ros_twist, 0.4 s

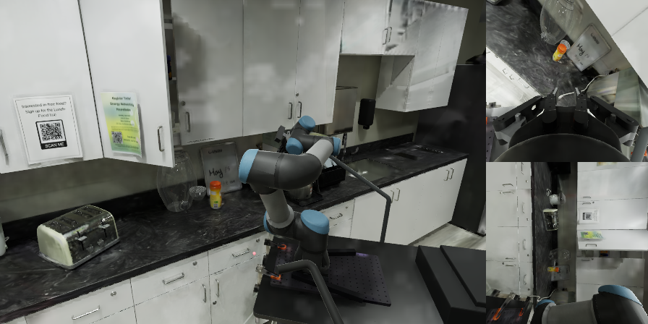R 206 -365 430, 50 -48 -72, -11 -86 50, 34. Camera 41 1129 901, 22 -92 -32, -97 -23 0

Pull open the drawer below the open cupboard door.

twist: {linear: {x: 0.182, y: 0.161, z: -0.141}, angular: {x: -0.13, y: 0.14, z: 0.10}}
gripper: {position: 0.034}
